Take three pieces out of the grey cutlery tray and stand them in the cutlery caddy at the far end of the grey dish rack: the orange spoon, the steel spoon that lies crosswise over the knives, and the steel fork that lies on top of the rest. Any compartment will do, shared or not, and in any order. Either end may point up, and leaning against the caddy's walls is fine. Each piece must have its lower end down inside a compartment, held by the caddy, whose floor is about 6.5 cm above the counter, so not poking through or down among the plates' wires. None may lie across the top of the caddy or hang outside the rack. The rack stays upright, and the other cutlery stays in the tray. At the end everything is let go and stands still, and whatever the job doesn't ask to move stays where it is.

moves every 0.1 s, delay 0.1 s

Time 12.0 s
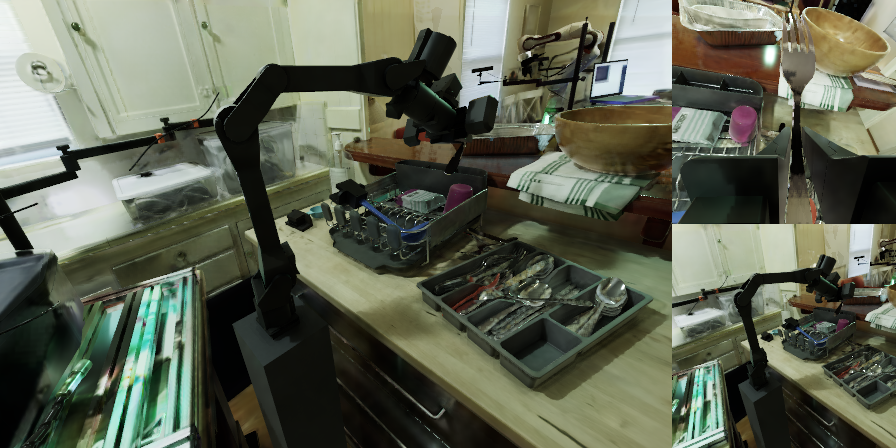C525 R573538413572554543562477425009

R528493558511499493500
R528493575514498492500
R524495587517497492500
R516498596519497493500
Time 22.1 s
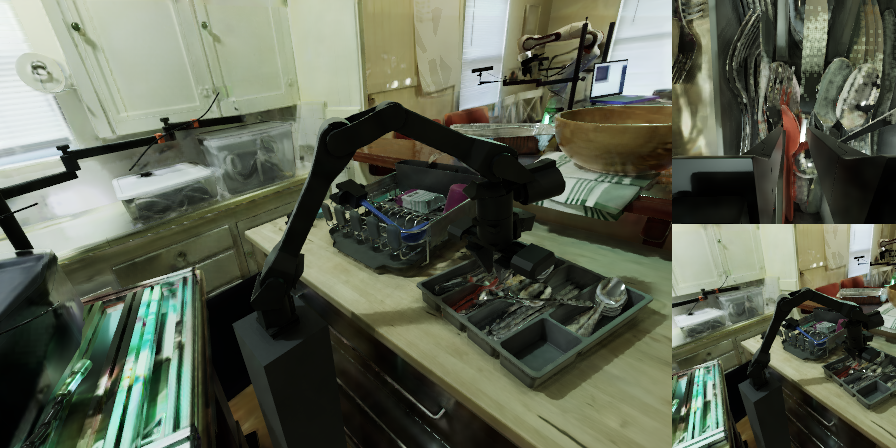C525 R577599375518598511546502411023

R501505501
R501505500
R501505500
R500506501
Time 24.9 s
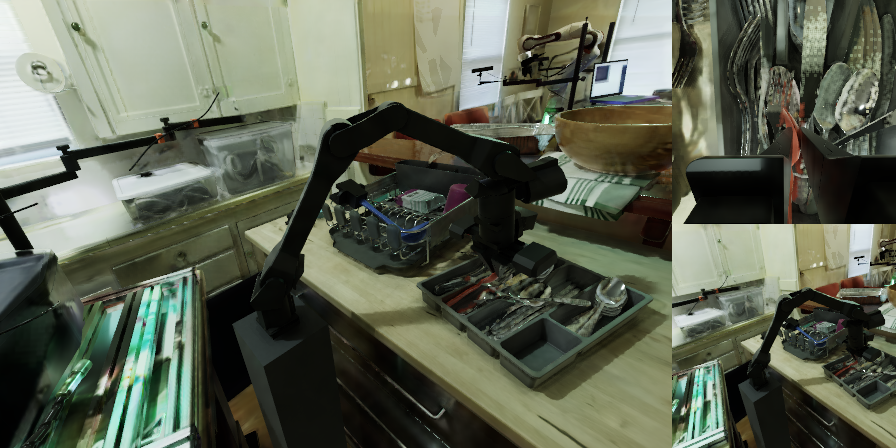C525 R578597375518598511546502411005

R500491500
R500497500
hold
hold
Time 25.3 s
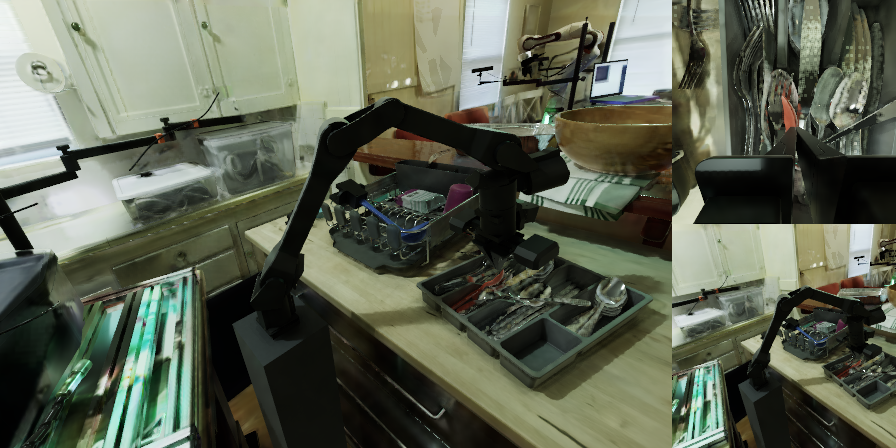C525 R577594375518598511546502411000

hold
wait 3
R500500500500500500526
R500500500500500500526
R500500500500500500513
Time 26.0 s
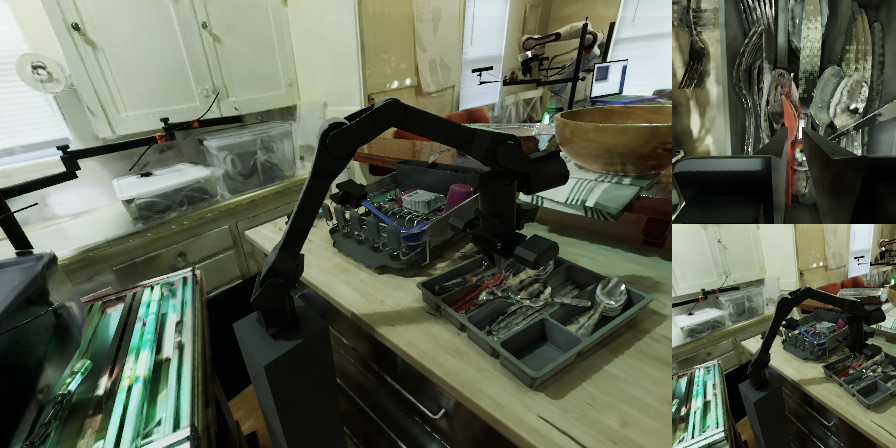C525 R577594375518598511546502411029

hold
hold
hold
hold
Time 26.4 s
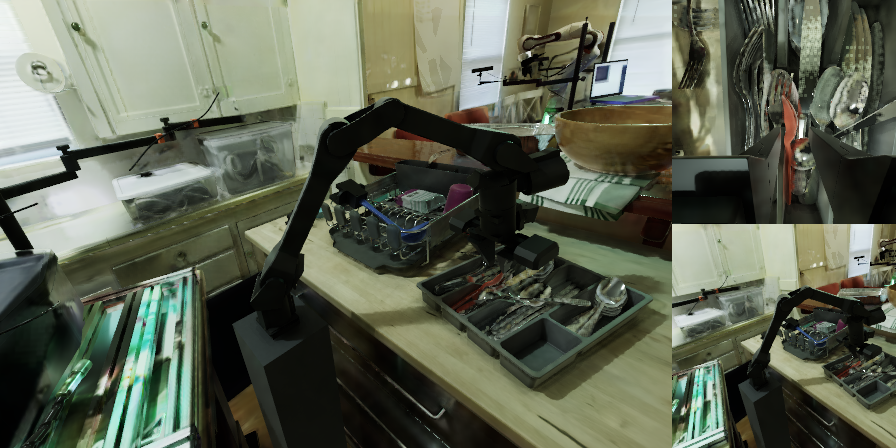C525 R577594375518598511546502411025

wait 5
R502503500501496501495
R503506500502493501495
R504508499503492502500
R503507499503494502500
R503506500502496501500
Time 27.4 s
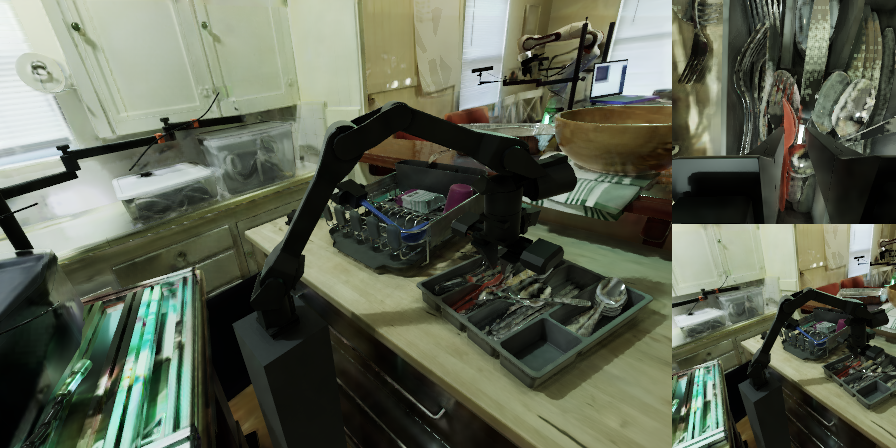C525 R579597375515597517553506416019

R502506501501497500500
R501506501
R501506501500498500500
R501506501
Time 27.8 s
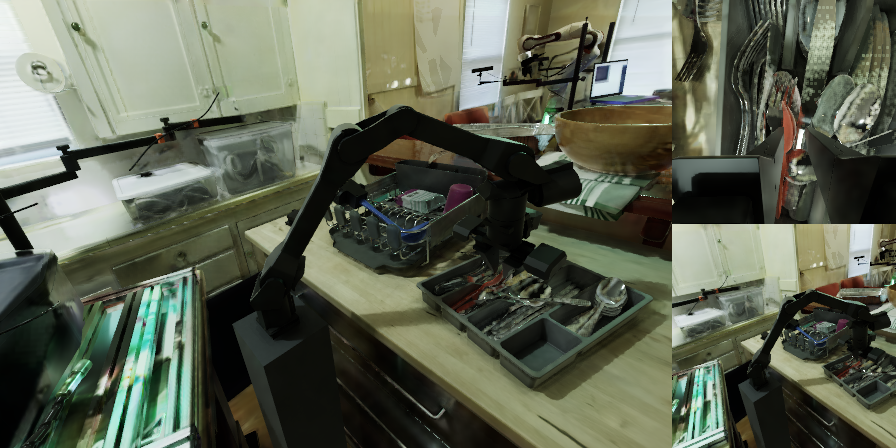C525 R580599375515597518556507417019

R501505501500498501500
R500504500
R501503500
R501504501
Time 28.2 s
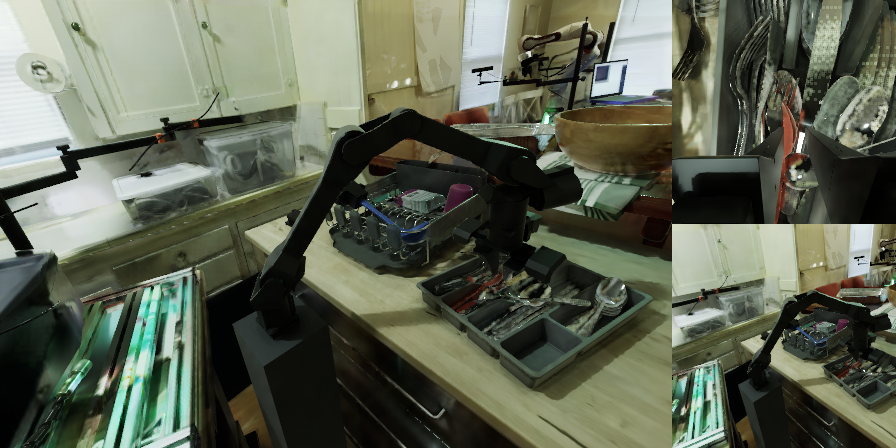C525 R580600375514597518557507418019

R501506501
R501506501
R500506501
R500505501
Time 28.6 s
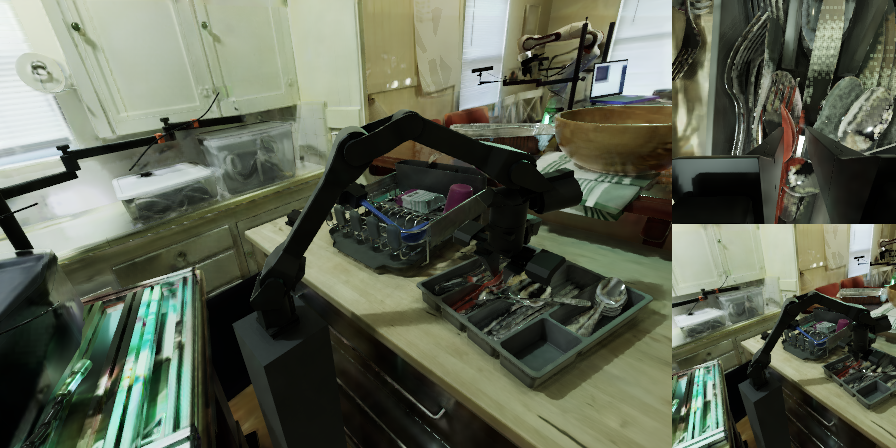C525 R580602376514597518557507418019

R501505501
R500504500
hold
hold
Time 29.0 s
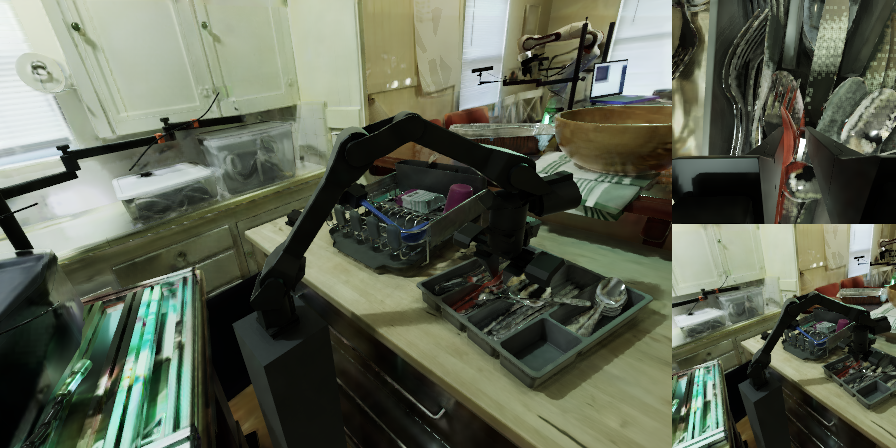C525 R581603376514597518557507418019

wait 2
R500501500500500500495
R500501500500500500495
R500501500500500500492
R500500500500500500495
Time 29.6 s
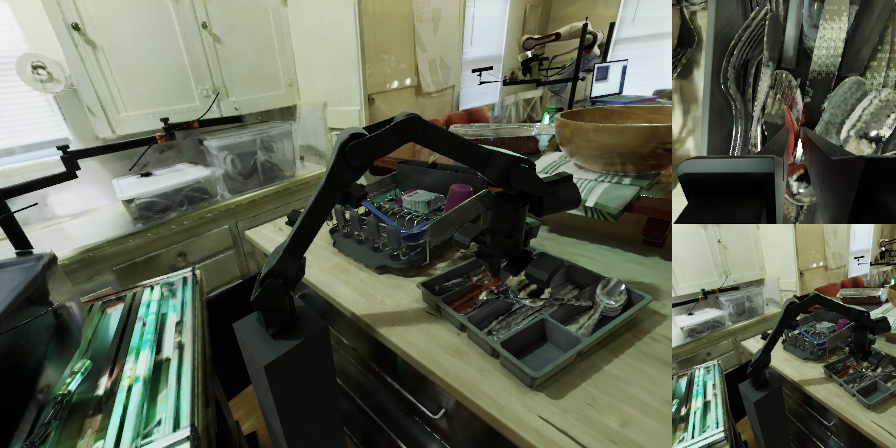C525 R581603376514597518557507418012

R500500500500500500495
R500500501501500500495
R500499500500500500495
R500500500500500500495
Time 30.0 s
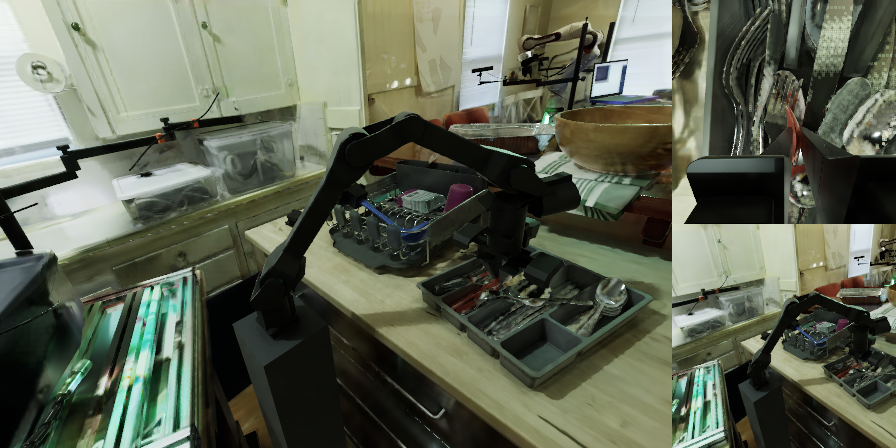C525 R580604376513597519557508418005

R501499500500500500506
hold
hold
hold
hold
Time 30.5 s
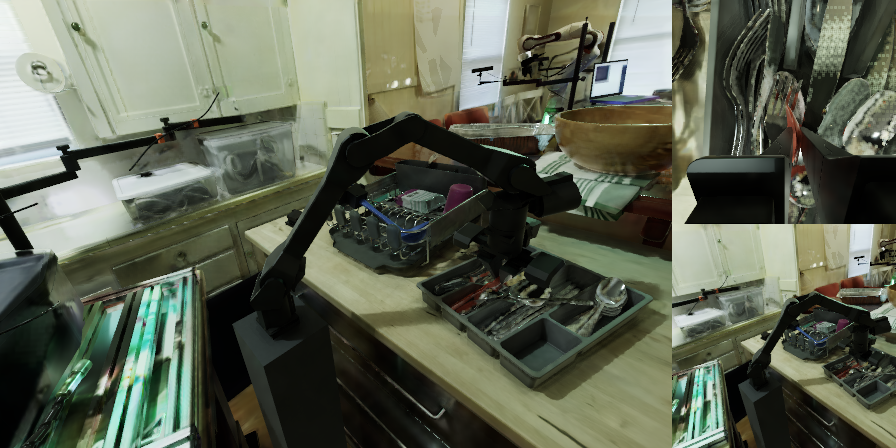C525 R581603376513597519557508418005

R500496500
R500492500
R500489500
R500486500
R500486500
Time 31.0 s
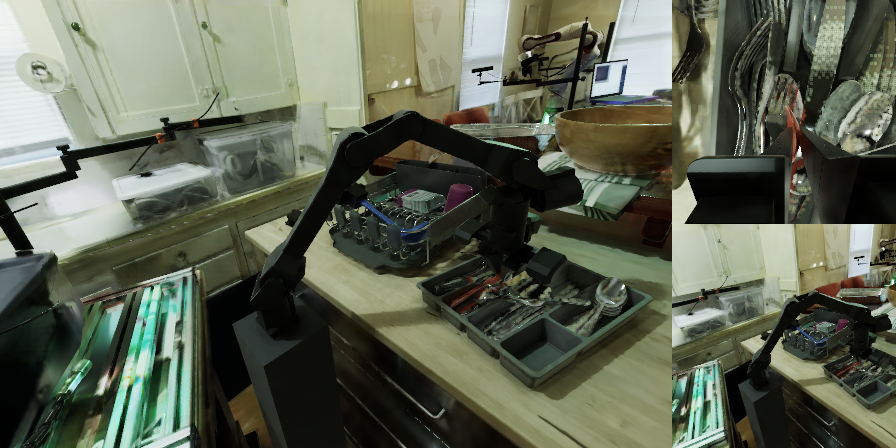C525 R581600376513597519557508418005

R500486500
R500486500
R499486500
R500491500
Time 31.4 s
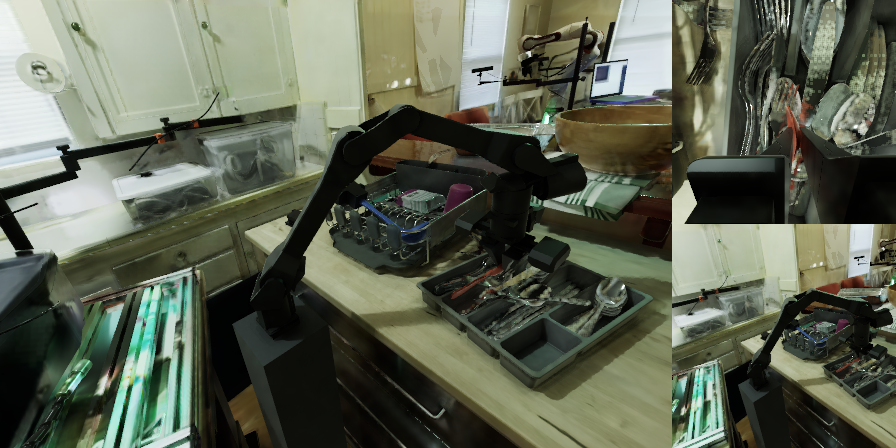C525 R581594376513597519557508418005

R500497500
R500500500
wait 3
R508485512501500493500
R524445546504498477500
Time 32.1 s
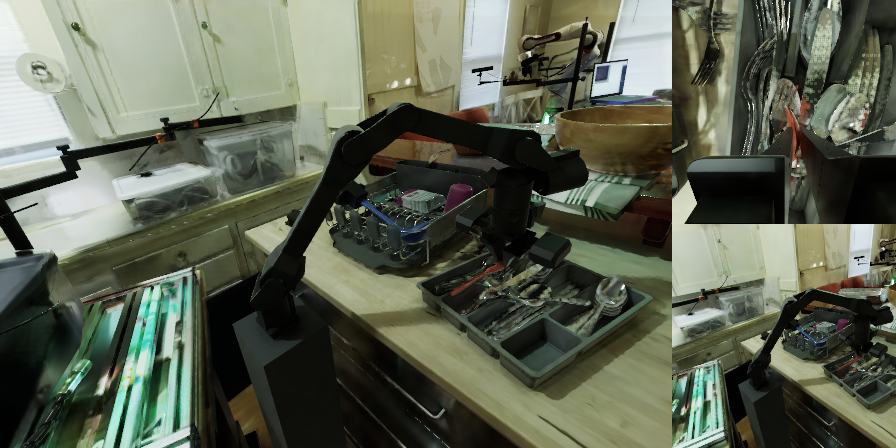C525 R582592377515597519557507418005

R531392586510496460500
R518418563508496471500
R502404567514495471500
R488386574519494468500
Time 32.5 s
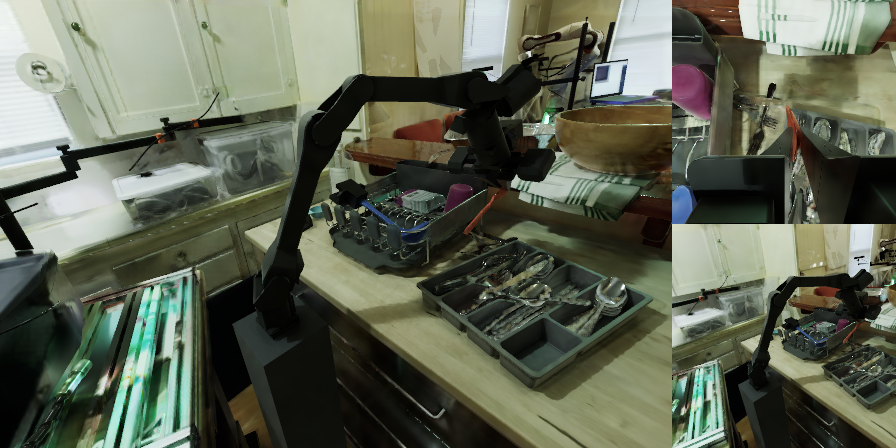C525 R590561403551580530561491421005

R487413556515496476500
R487448528510497487500
R496485509503499496500
R497491507502499498500
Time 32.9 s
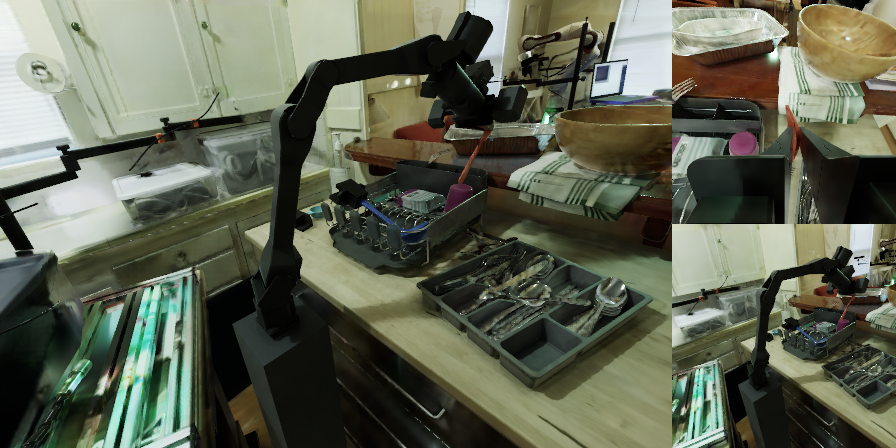C525 R586532422568557546562488423005

R499497500
hold
hold
hold
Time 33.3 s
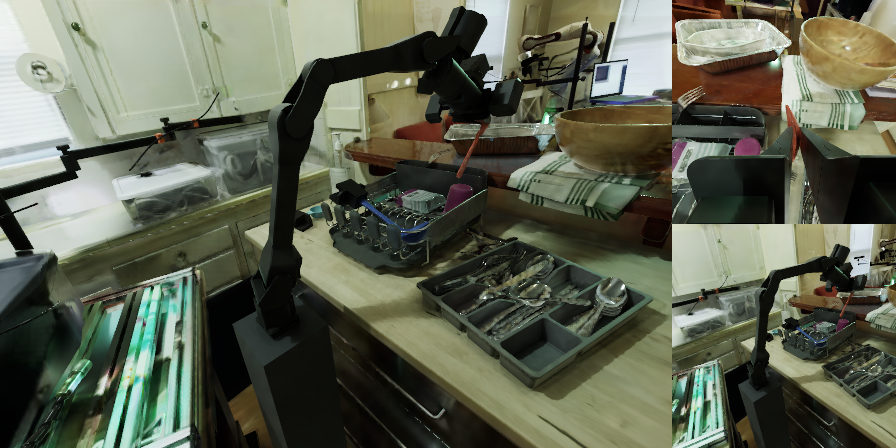C525 R586532421568557546562488422005

R502500502500500499500
R507499507502500497500
R512499514504500496500
R517499521507499494500
R520497526508500492500
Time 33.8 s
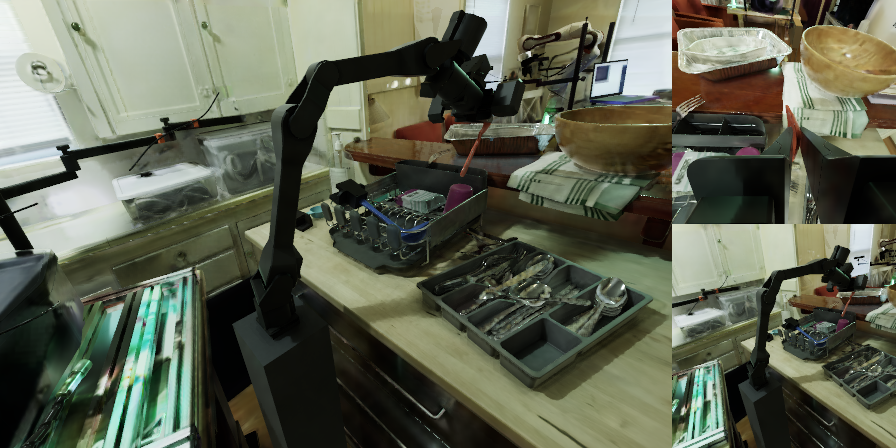C525 R590532426571551549561489422005

R521496531510500490500
R520496534511499490500
R519496535512498490500
R516496534513498490500
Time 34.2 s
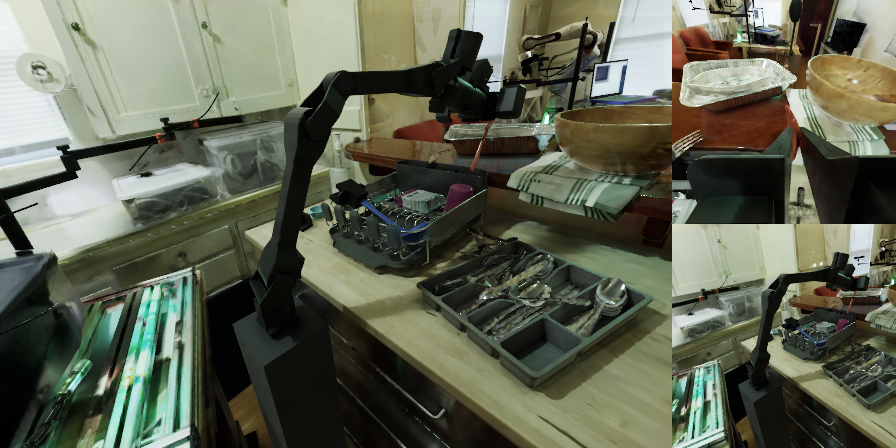C525 R599532440576533555561492421005

R512495533513498490500
R508495530512499491500
R505497526511498492500
R504498521510498494500
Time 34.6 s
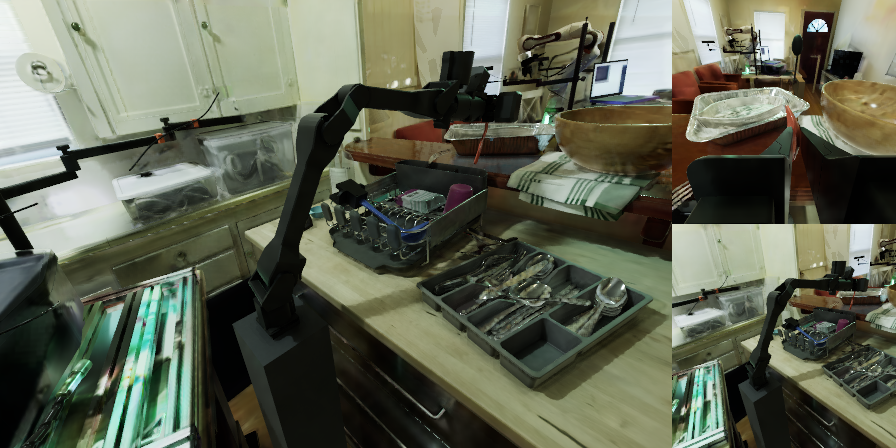C525 R603531452578514561562498421005

R502499515507499495500
R501498508504499497500
R500499503
hold
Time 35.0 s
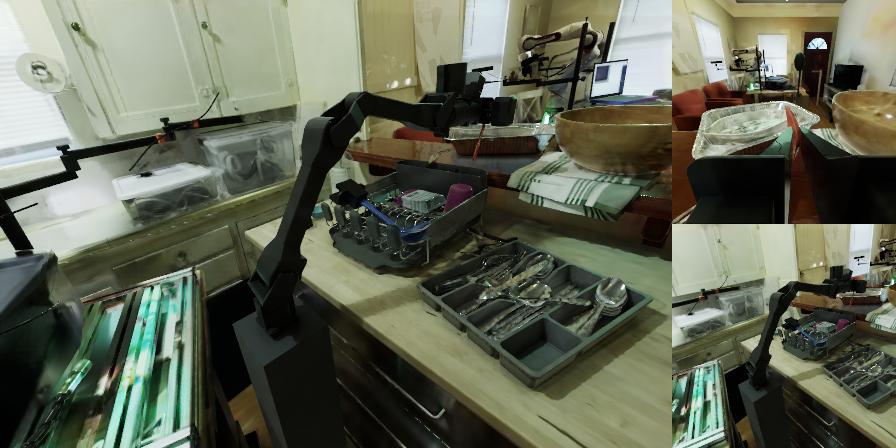C525 R603531457577506563563500422005

hold
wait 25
R501508501
R504531503
R505555503
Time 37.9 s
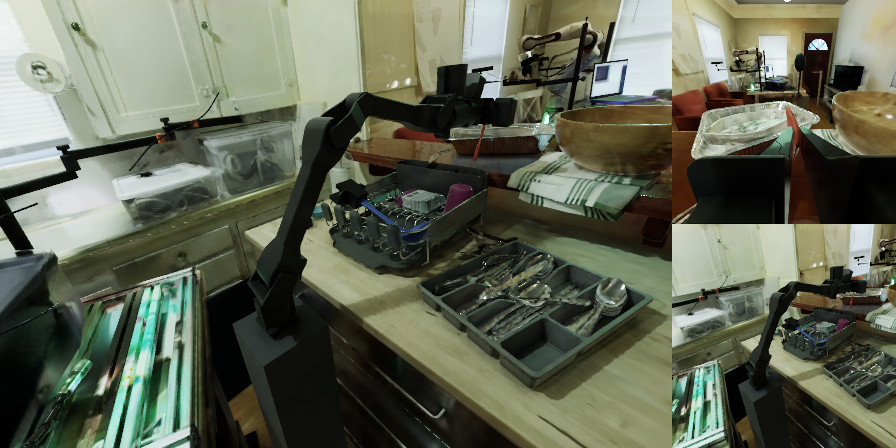C525 R604534457577505563563500422005

R502569501
R498564499
R497543498
R498517499
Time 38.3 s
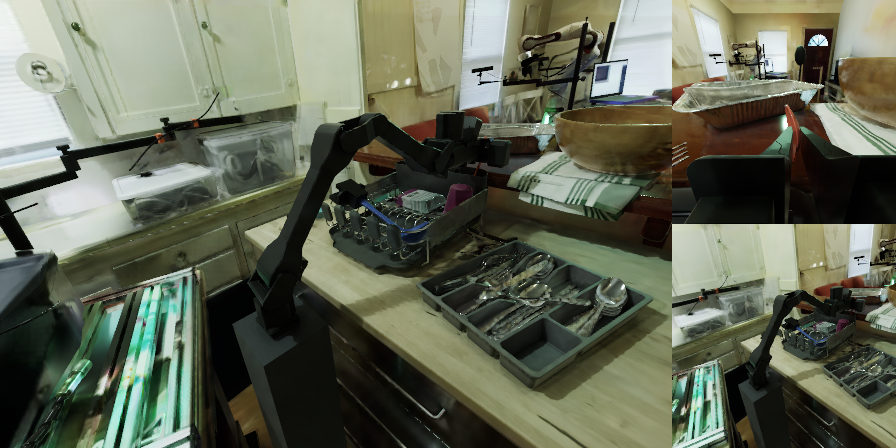C525 R603558457577506563563500422005

R500504500
hold
hold
hold
R500500500500500500531
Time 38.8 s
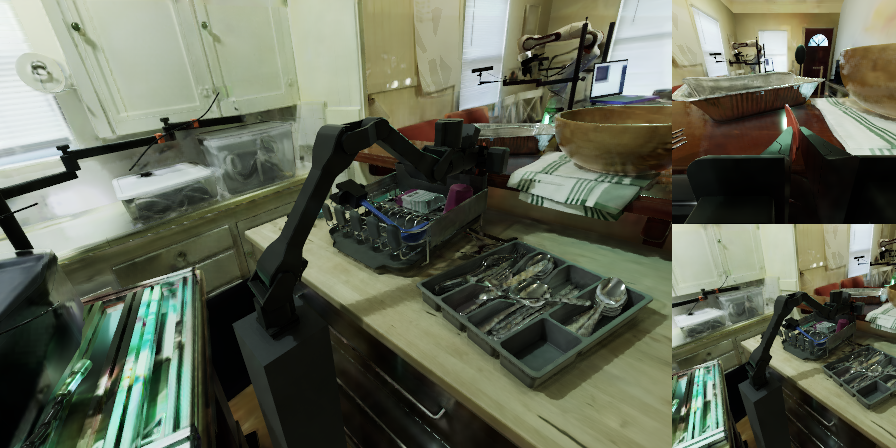C525 R603559457577506563563500423005

R500500500500500500531
R500500500500500500521
hold
hold
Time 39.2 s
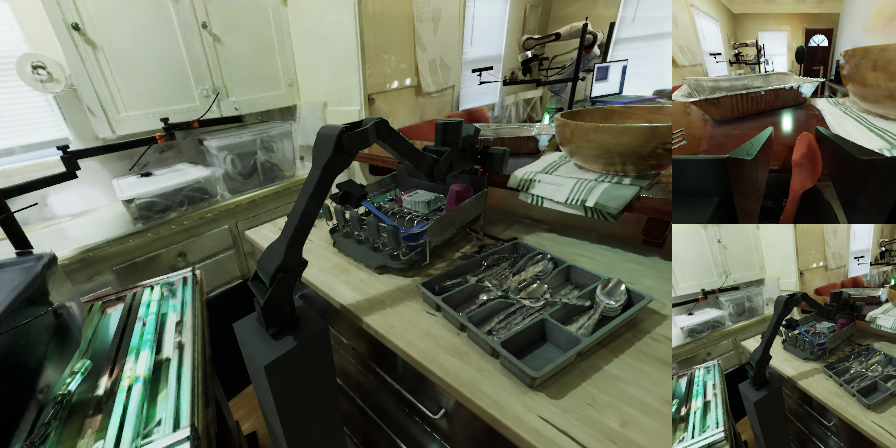C525 R603559457577506563563500423037

hold
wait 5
R500500499500501501500
R499497496499501502500
R498493491497501504500
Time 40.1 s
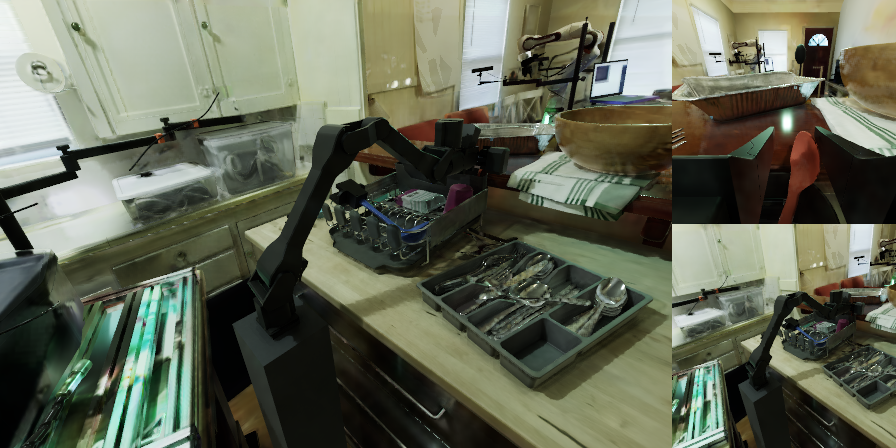C525 R603559456578507563563501422036

R497490485495502506500
R495488480494503508500
R491486477494504509500
R487486473493504510500
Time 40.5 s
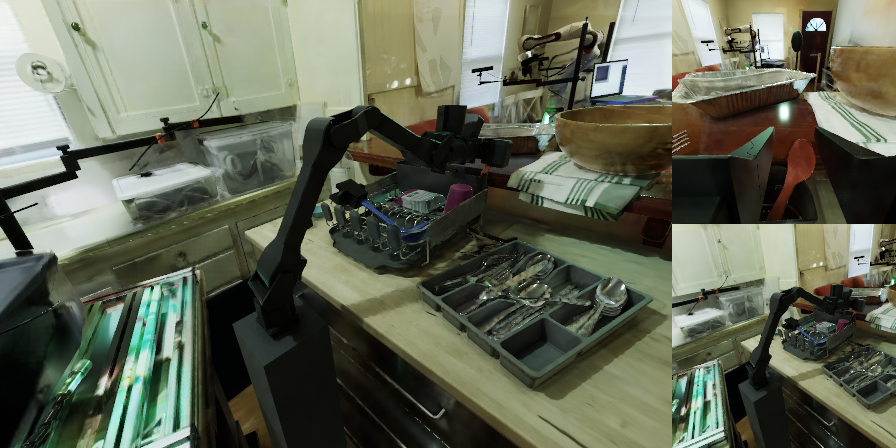C525 R600554449578519559560501420036

R484487469492504511500
R480486469492504511500
R477487468493504511500
R474489468493504511500
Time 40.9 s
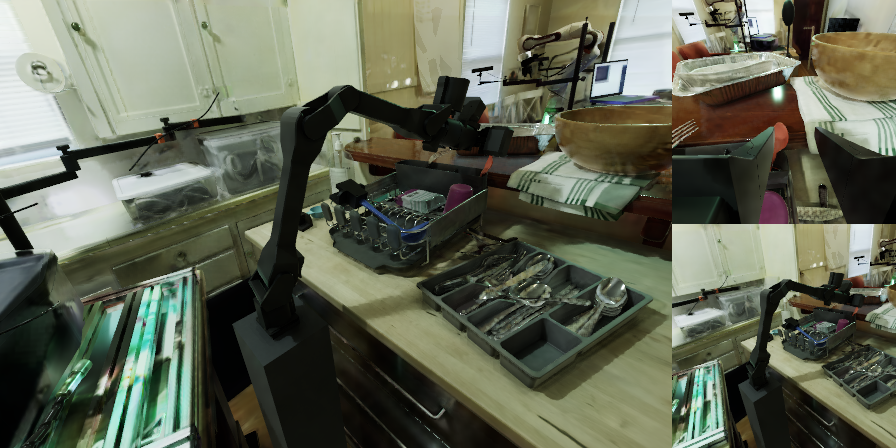C525 R593547437577537552555501417036

R473491469493503510500
R475492472494503509500
R478495476495502508500
R482496482497502506500
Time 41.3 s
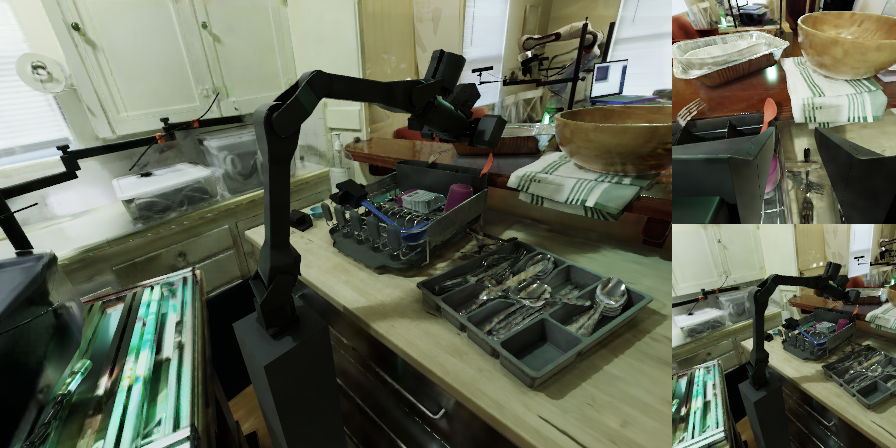C525 R583543425574550545552501415036

R489498489498501503500
R495499495
R499501498
hold
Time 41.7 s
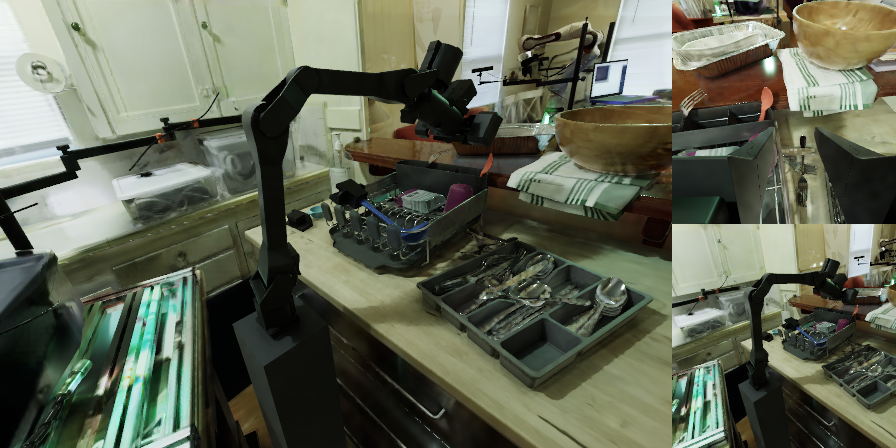C525 R580542423573553544551501414036

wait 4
R505506494500503503500
R517523477500511511500
R530546452499522521500
R535565428499532528500
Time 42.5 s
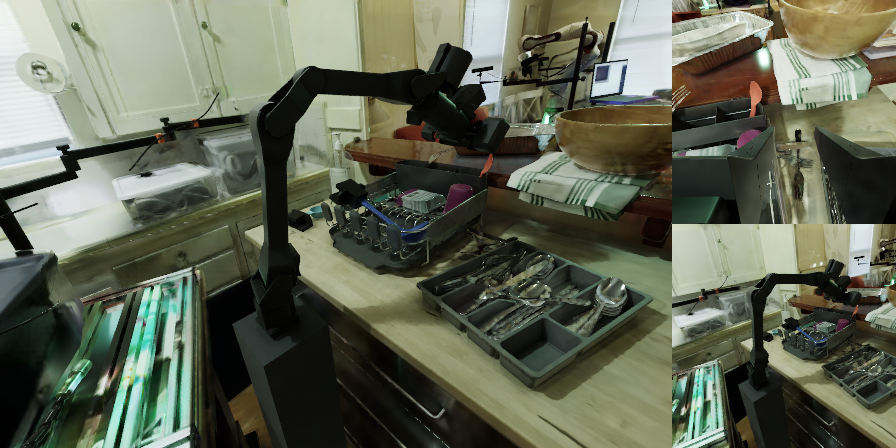C525 R585551414570563533538506408036

R529576411499538532500
R518578401500541533500
R504573402499541532500
R493562412499538528500
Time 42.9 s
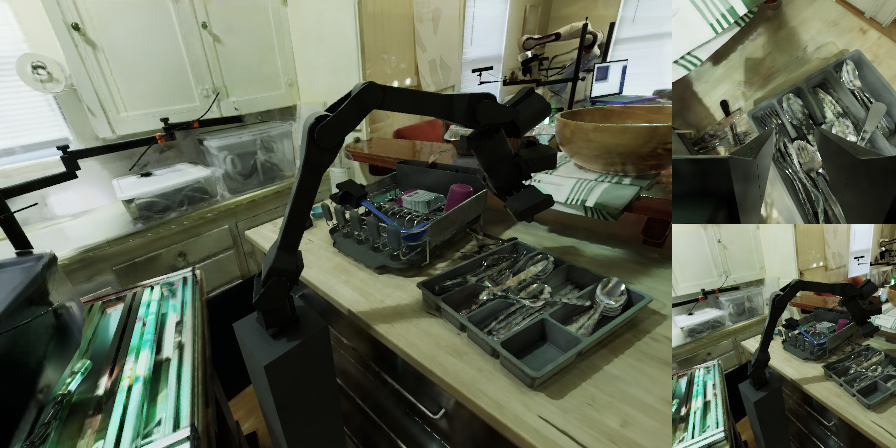C525 R591580377543590499479508403036

R487547432499530522500
R489529457499519513500
R495511483499507505500
R499501497
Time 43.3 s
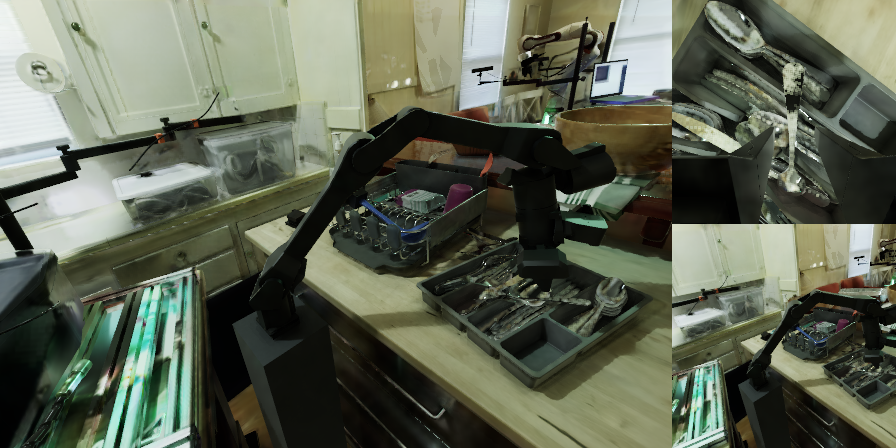C525 R586592358521597487451499413036

hold
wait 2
R501505499500500500495
R502508499500500500495
R503509499500500500492
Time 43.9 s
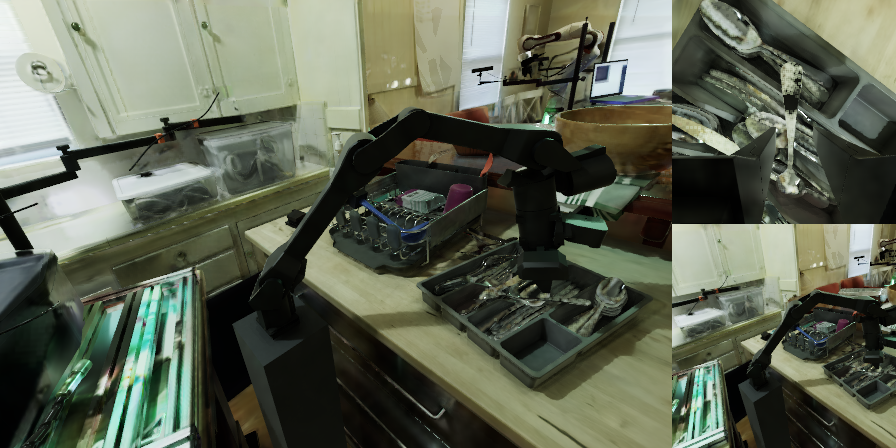C525 R587594358521597487451499413028

R502509499500500500493
R502507499500500500495
R502507499
R502505500
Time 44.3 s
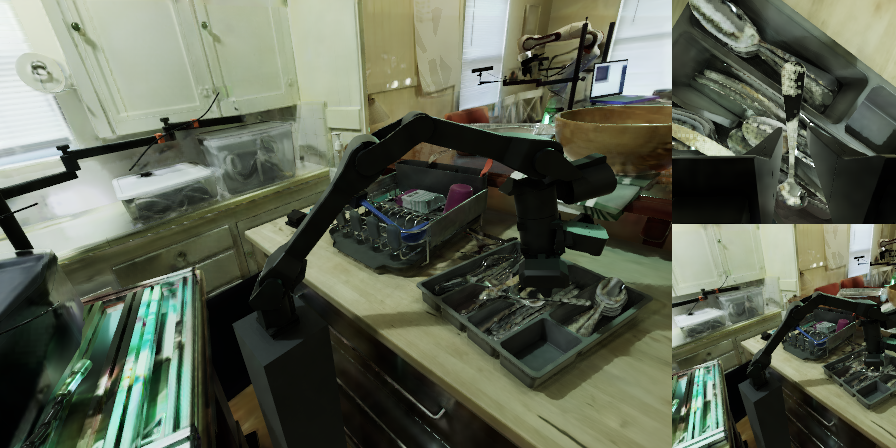C525 R587597358521597487451499413023

R501505499
R501504499
R502505500
R502505500
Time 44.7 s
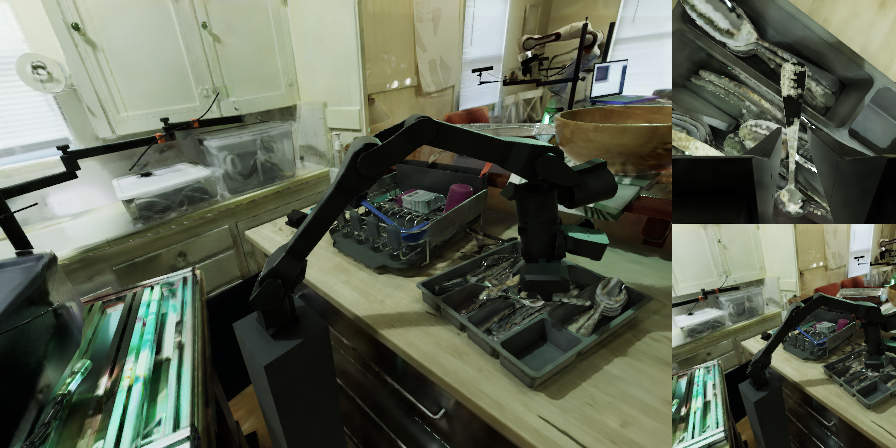C525 R588598358521597487451499413023

R502504500
R501505500
R501505499
R501504499
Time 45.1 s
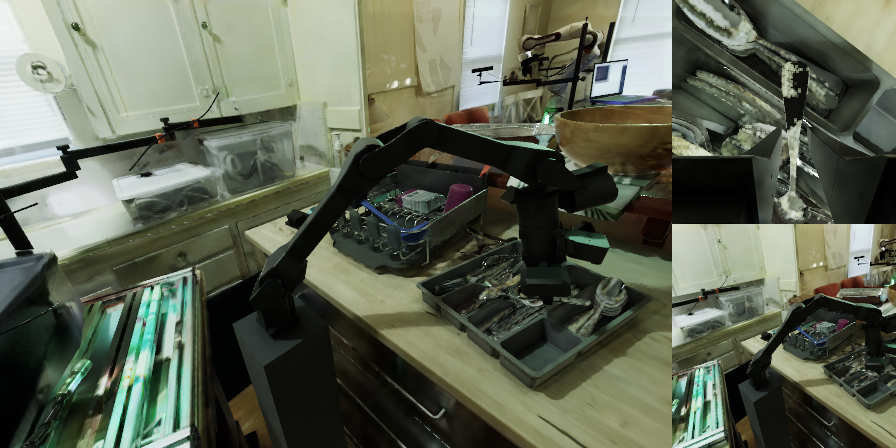C525 R588600358521597487451499413023

R501505499
R501505499
R501505500
R501503499
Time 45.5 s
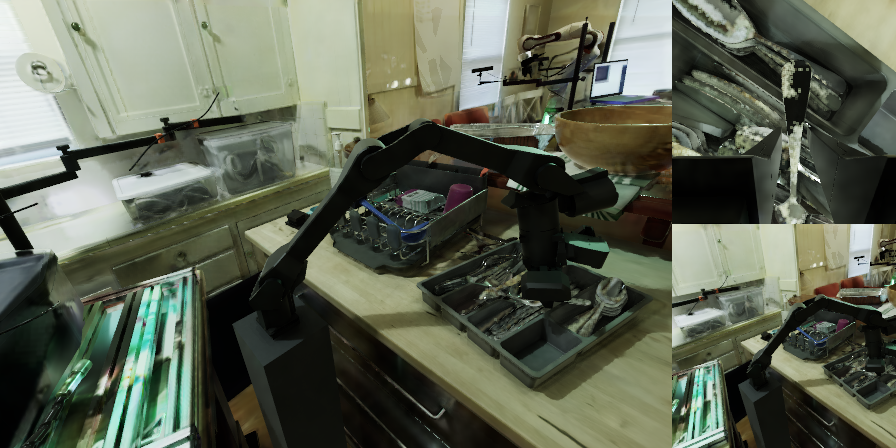C525 R588602358521597487451499413023

R500502499
hold
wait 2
R500501499500500500495
R500501500500500500495
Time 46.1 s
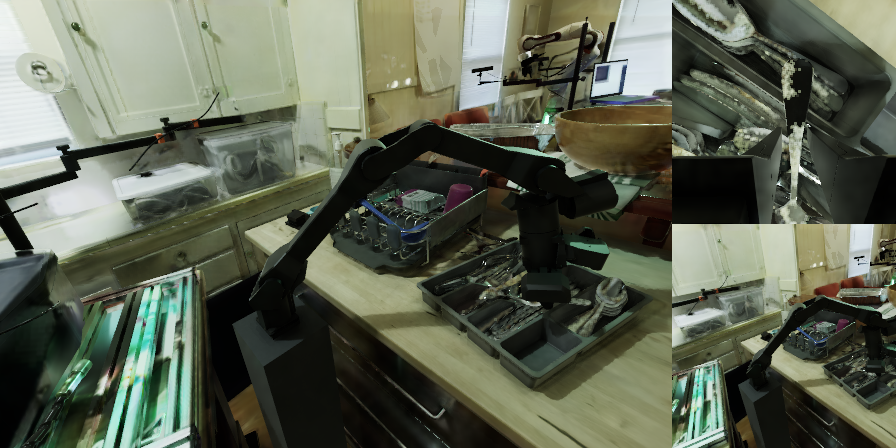C525 R588602358521597487451499413022

R501500500500500500491
R500500501500500500493
R500500500500500500492
R499500500500500500494
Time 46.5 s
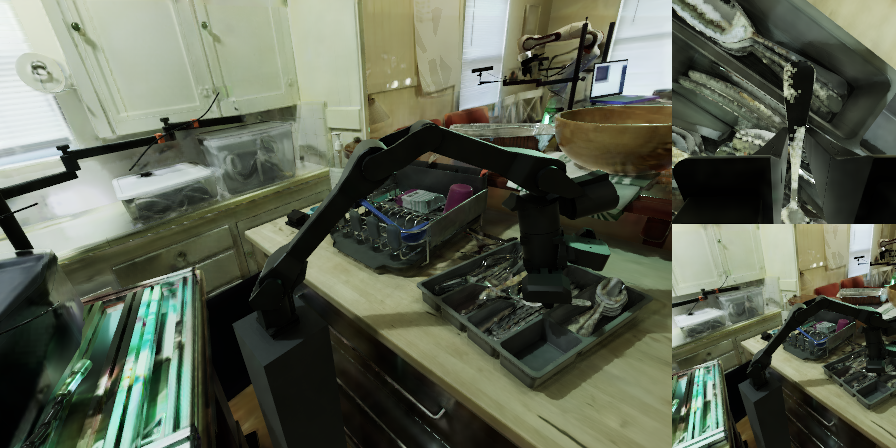C525 R589602357521597487451499413012

R500500500500500500495
R500500500500500500495
R500500500500500500506
R501494500
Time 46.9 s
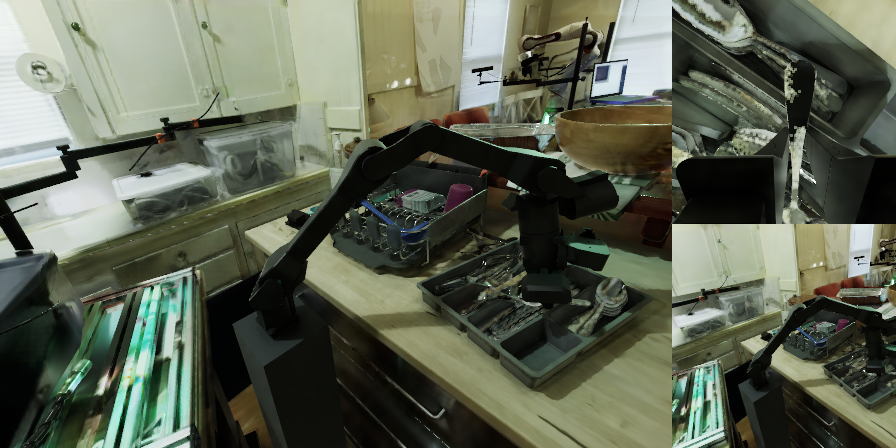C525 R589602357521597487451499413011

R500488500
R500484500
R500485500
R501485500
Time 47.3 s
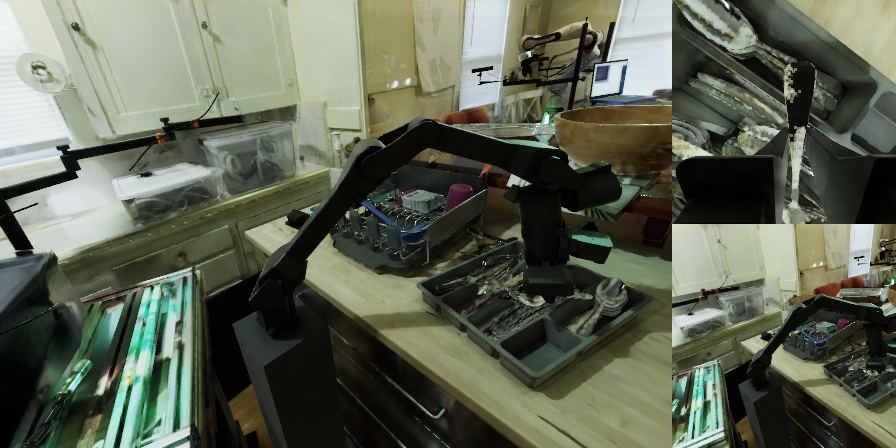C525 R589598357520597487451499413011

R501485500
R500491500
R500496500
hold
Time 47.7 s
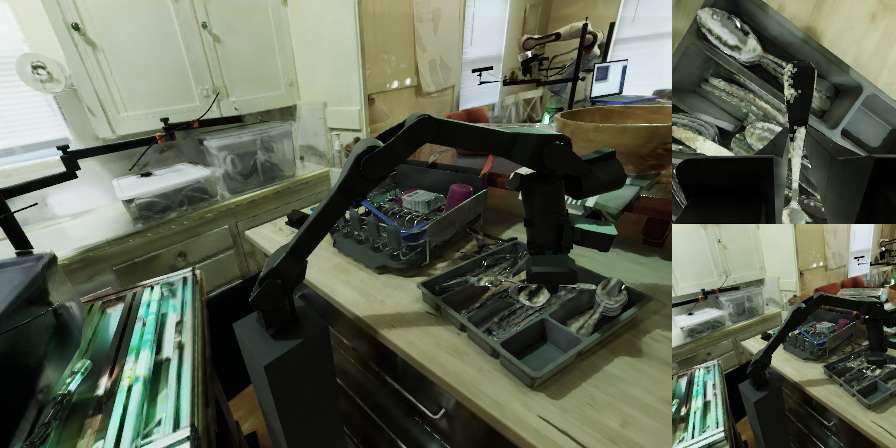C525 R589594357521597487451499413011

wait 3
R500492507500498498500
R501471524500492493500
R498444547500484487500
R491421566500477482500
